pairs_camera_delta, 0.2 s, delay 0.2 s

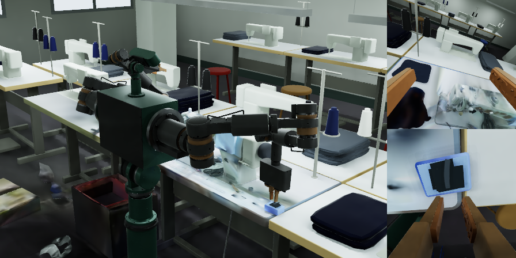R 327 280 1960, 0 95 32, 57 26 -78, 17. L -175 -294 2456, 73 13 67, 68 -6 -73, 72. Camera 982, 0 -94 -33

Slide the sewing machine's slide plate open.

R: position x=-25 y=-39 z=-58 rotation rx=+0.6 ry=-0.3 rz=-0.2 grip=-1 | L: rotation rx=-0.1 ry=-0.1 rz=+0.0
